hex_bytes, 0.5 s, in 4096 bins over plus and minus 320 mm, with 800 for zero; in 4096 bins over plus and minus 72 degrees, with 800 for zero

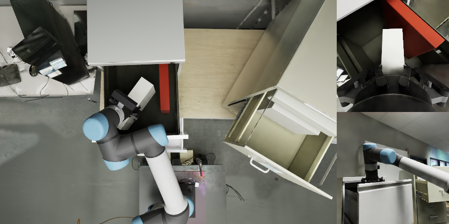R -153 914 92, 24 91 35, 81 1 -59, 53. Camera 1502, 0 100 6, 100 0 0

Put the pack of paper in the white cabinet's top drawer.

76A8059347EC80D802D98
